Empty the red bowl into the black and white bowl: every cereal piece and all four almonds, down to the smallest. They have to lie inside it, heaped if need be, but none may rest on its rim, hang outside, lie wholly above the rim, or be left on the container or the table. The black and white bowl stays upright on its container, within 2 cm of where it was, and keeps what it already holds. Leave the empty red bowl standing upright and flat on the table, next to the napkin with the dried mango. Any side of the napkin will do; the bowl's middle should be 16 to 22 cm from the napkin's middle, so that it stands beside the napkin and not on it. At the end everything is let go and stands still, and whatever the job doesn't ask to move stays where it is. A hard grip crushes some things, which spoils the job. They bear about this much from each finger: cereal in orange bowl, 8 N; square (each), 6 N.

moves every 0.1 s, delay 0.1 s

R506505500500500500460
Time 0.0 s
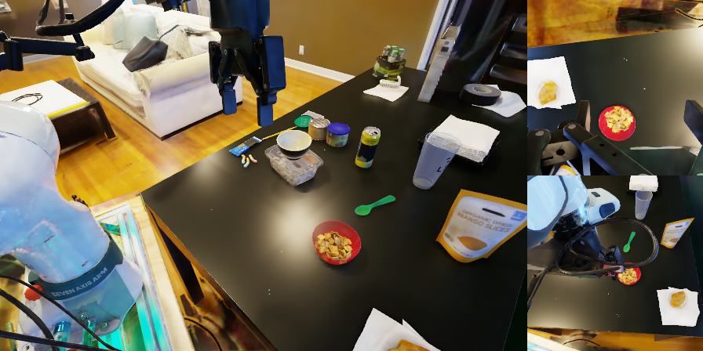C541 R492548334500596473440522577088e385475300

R512509500500500500460
R526521501501500500460
R539531500501500500460
R555545499502499501463
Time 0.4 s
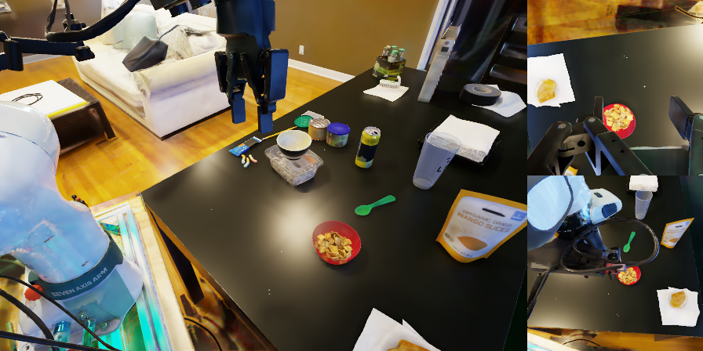C541 R496552335501597475440521577054e389473302

R566554497503498503473
R573561497505496504483
R577563498507495506494
R578563500509494506500
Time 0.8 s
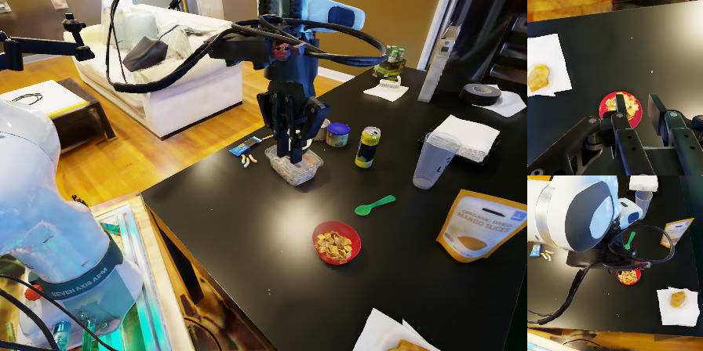C541 R514569335500598480438515577026e406469308

R578564503511494507500
R576566505512494507500
R575569506513493507500
R573572506514492508500
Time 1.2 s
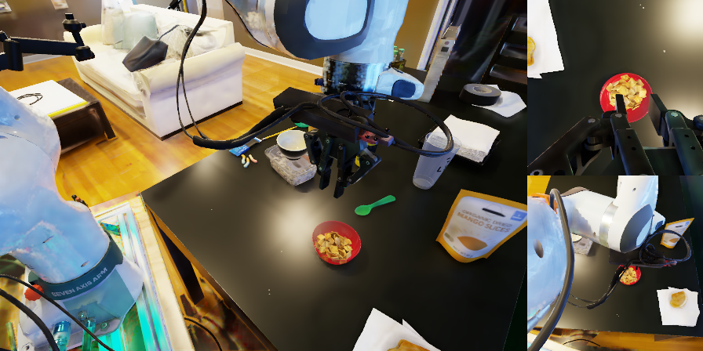C541 R533588336494599492433502574027e432471317

R571575507516492508500
R565579508517491508500
R560582508518491508500
R547577510514493505500
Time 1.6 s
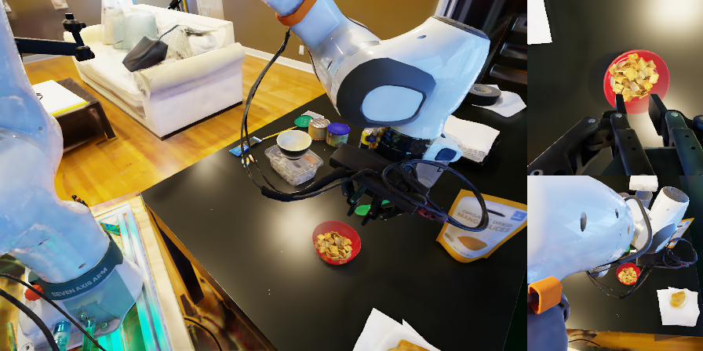C541 R547607337486599505428487569027e454479324

R537571512510495503500
R524553512507497501500
R516536513505498500500
R512517510504499499500
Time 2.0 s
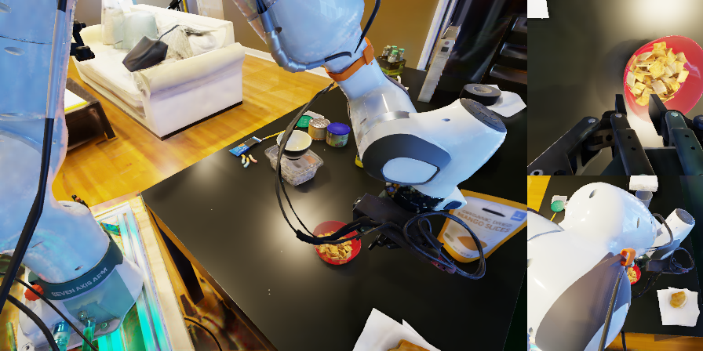C541 R555630339481597512426477563027e471492326

R510505507503499498500
R509498504503500498500
R507496503503500498500
R506497502503500499500
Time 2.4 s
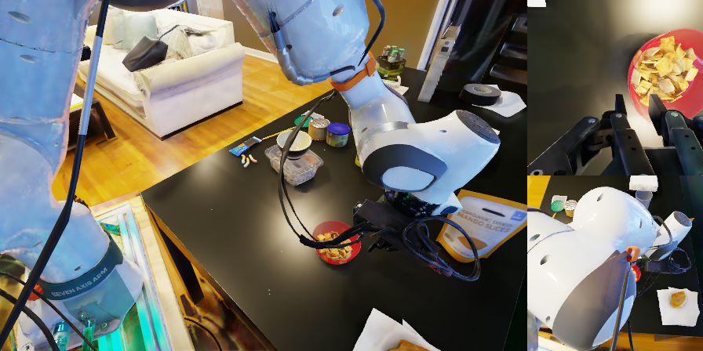C541 R556632340481597513426477563027e474495326

R505498502503500499500
R504498502
R502499501
R501500501
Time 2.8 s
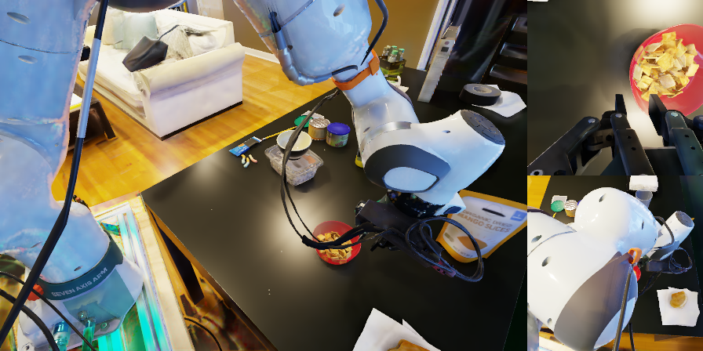C541 R557631340482597515426476562027e474495326

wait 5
R497501497
R493502494
R488512494
R483522494
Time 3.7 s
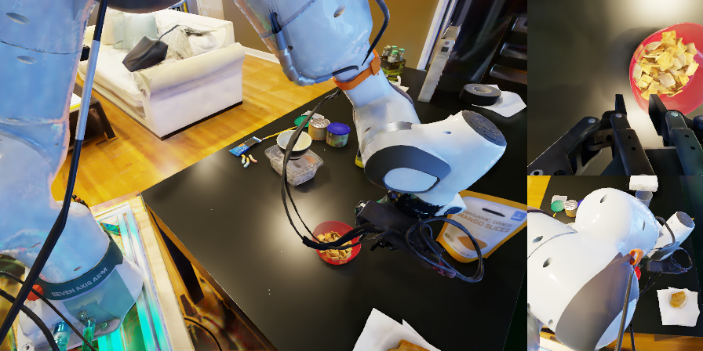C541 R557632340482597515425476562027e474495326

R483528497
R485531500
R490525501
R493518501
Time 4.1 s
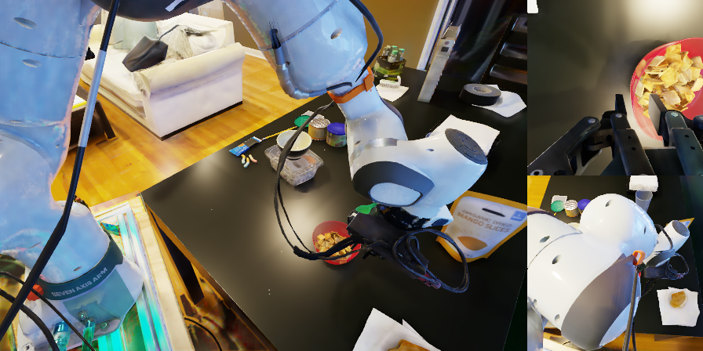C541 R553640339481597515426476562027e476497326

R496509500500500500473
R497503500500500499473
R498500500500500499476
R498499500500500499486
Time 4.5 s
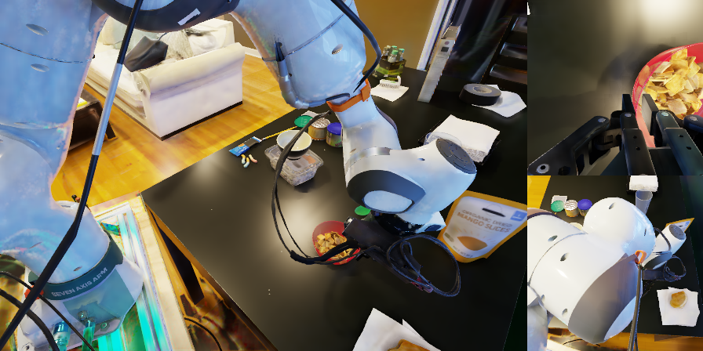C541 R553643339482597515426476562004e477499326

R497499499
R496499499
R496499499
R496499499
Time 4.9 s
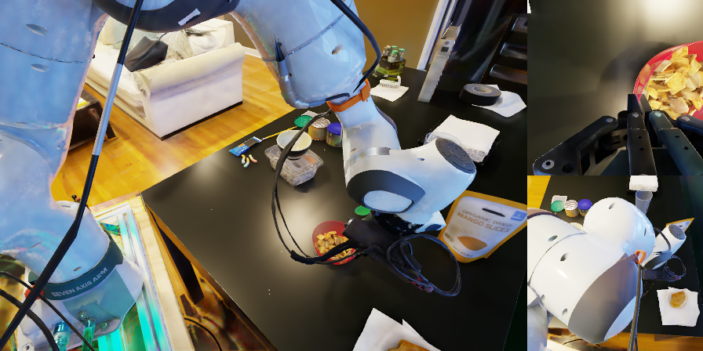C541 R553643339482597515426477562003e477498326

R496499499
R496499499
R497499499
R498499500
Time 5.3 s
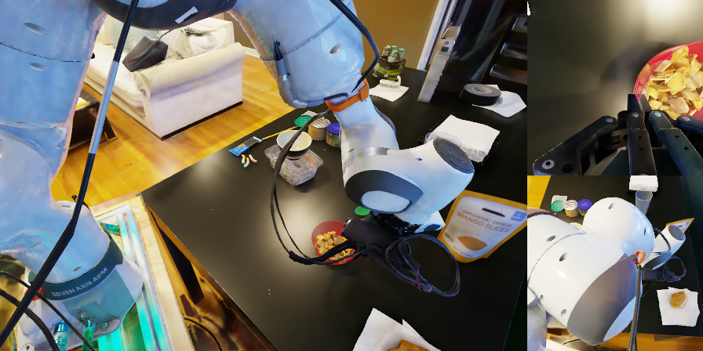C541 R552643339482597515425477562003e477498326

hold
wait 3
R501494501
R501488501
R501469505
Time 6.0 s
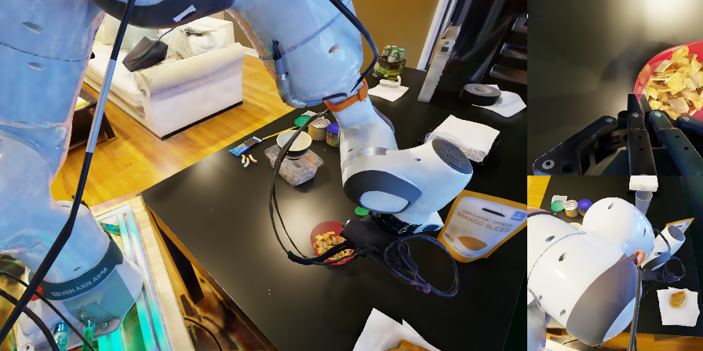C541 R552642339482597515425477562003e475497326

R500451509
R498435522500498501497
R496425533499497502497
R495427546496495500497
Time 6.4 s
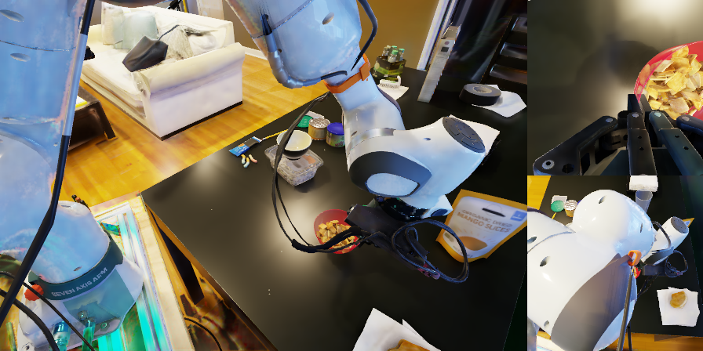C541 R553628344483597518424476560003e470492326

R496432553493494497497
R497442559490493494497
R498449562488493491497
R499457564487494489497
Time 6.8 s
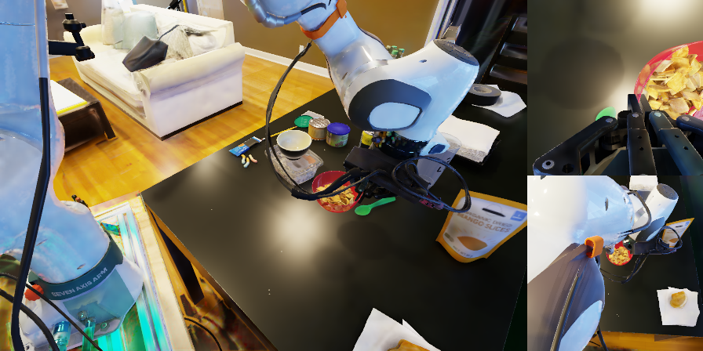C541 R553609363488599512418484555003e461484330

R501461566487494488497
R505467568488495486497
R508471570488495485497
R510478571489495484497
